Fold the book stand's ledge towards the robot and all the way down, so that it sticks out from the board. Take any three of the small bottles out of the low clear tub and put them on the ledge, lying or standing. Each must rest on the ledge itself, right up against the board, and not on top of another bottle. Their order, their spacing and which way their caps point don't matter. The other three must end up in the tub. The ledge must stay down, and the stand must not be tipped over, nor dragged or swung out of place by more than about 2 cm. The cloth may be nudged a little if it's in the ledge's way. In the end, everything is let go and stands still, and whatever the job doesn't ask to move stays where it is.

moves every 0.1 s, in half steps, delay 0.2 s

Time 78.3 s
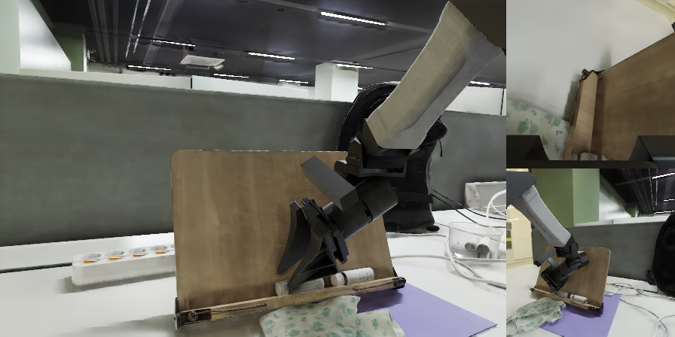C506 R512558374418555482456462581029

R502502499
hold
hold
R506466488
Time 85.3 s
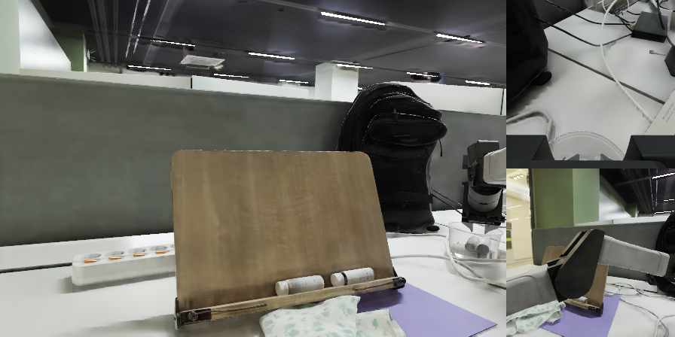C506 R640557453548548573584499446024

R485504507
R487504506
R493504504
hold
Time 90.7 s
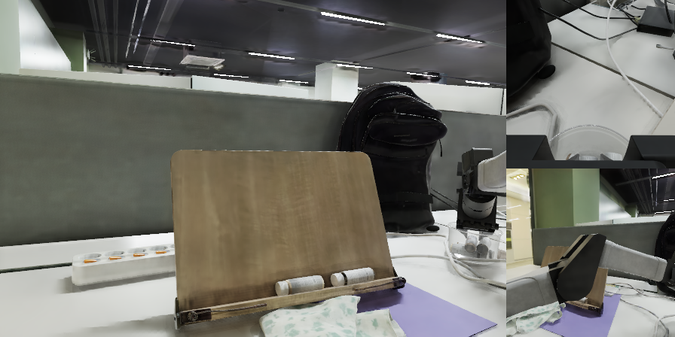C506 R638561453547549573585499447024

R496496495495500504500
R496500495495500504500
hold
hold
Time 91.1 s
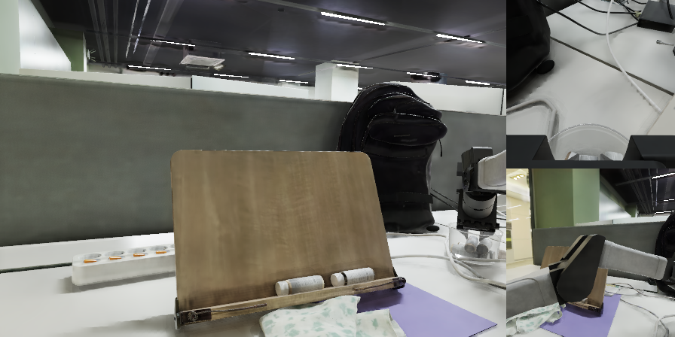C506 R637562452546552572585498447024

hold
R498496501
R500496503
R499496506
R499496506
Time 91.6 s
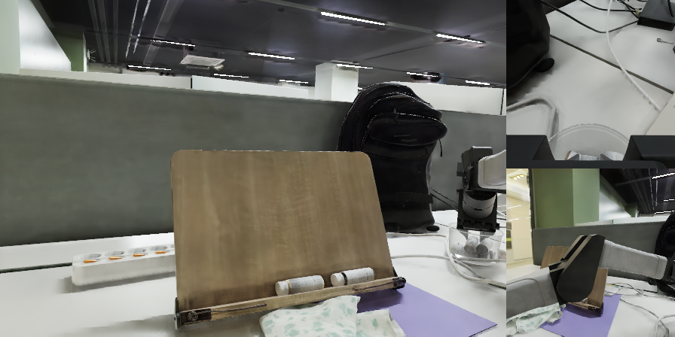C506 R637562452546553571585498447024

R499494506
R501496504
R501494504
R501496504
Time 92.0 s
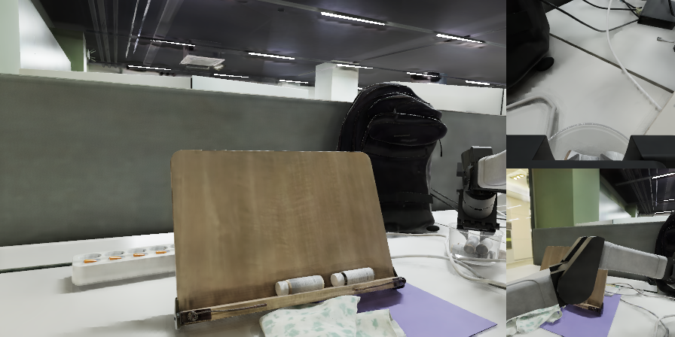C506 R637562452546553571585498447024

R499494506
R501494504
R501496504
R503496503
R501494504
R502488506504500499500
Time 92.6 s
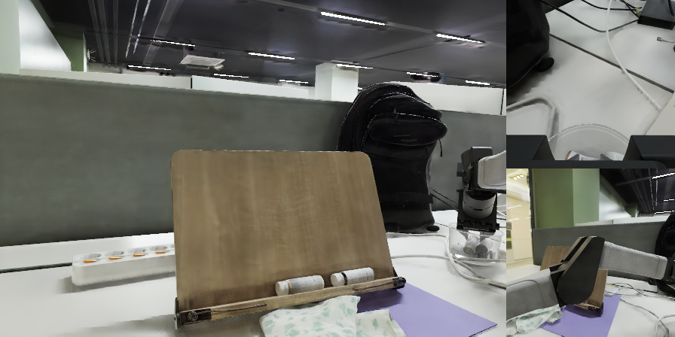C506 R637562452546553571585498447024

R505480509507500496500
R506464511509500495500
R506450511512500496500
R500432503510498497514
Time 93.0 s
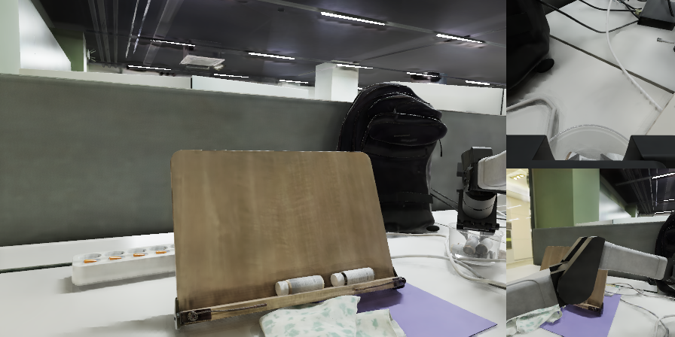C506 R637562453546552572584499447024

R495418497509498498514
R482412481504496499510
R477410475503496500500
R477404475
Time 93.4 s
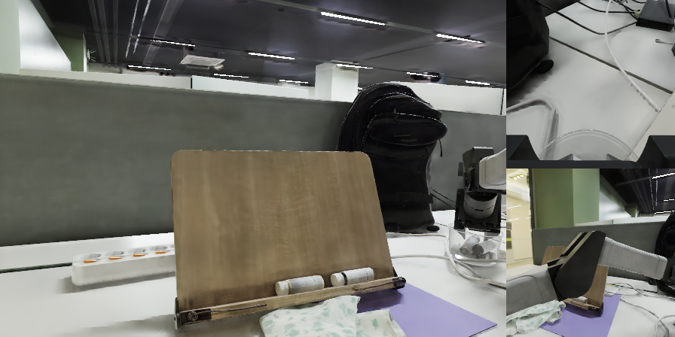C506 R637562451546553571584499446038

R479400486509496498500
R479400494512496498500
R482402500512496498500
R483402501513498497500
